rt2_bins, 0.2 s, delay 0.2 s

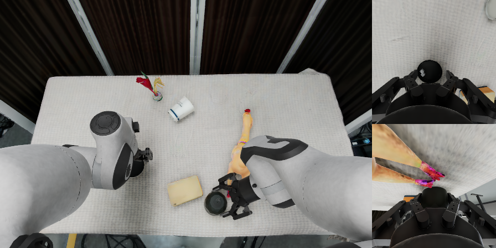R 311 -91 23, -29 65 -71, -91 -41 0, 69. L 416 215 45, 0 0 -100, 20 -98 0, 80. Camera 203 9 885, 40 4 -91, 9 -100 0

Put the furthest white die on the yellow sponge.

0 130 123 134 128 128 128 0 128 128 128 128 128 128 14
